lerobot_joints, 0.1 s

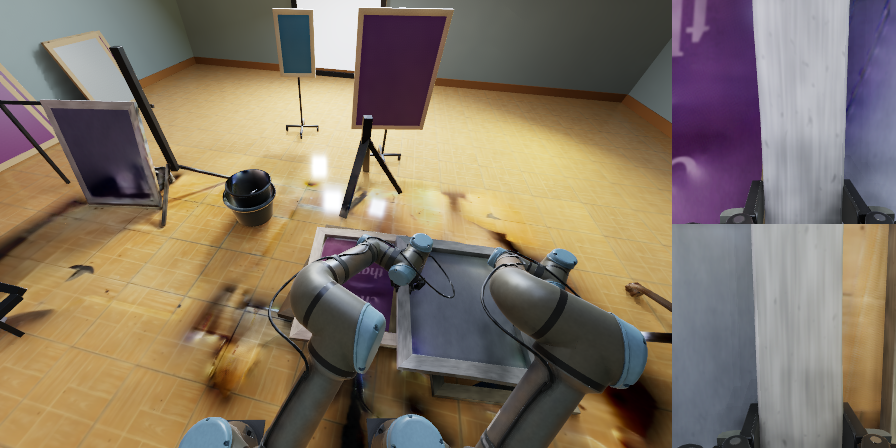R joints -131 -135 -79 -57 90 -33, 458 -806 149, 0 0 -100, -14 -99 0, 51. L joints -128 -141 -67 -63 90 -29, 524 -351 155, 1 0 -100, -17 -99 0, 51. Camera -59 -42 1145, 70 -2 -71, -1 -100 2
{"right_j1.pos": -130.7, "right_j2.pos": -135.4, "right_j3.pos": -78.6, "right_j4.pos": -57.4, "right_j5.pos": 89.9, "right_j6.pos": -33.0, "right_grip.pos": 59, "left_j1.pos": -128.1, "left_j2.pos": -141.4, "left_j3.pos": -67.2, "left_j4.pos": -62.9, "left_j5.pos": 90.2, "left_j6.pos": -28.8, "left_grip.pos": 58}

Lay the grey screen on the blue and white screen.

{"right_j1.pos": -132.1, "right_j2.pos": -136.7, "right_j3.pos": -76.6, "right_j4.pos": -58.5, "right_j5.pos": 90.3, "right_j6.pos": -34.9, "right_grip.pos": 13, "left_j1.pos": -129.4, "left_j2.pos": -142.5, "left_j3.pos": -65.5, "left_j4.pos": -63.7, "left_j5.pos": 90.1, "left_j6.pos": -30.1, "left_grip.pos": 12}
